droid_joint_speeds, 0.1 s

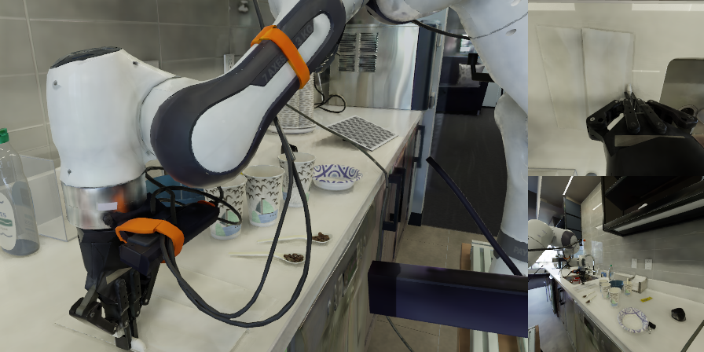R joints 26 36 21 -95 -17 127 54, 495 465 15, 0 -2 -100, -1 100 -2, 9. Camera 153 798 374, 39 -87 -31, -91 -41 0

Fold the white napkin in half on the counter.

[-0.10, -0.34, 0.00, -0.14, 0.16, -0.14, -0.17, 1.00]
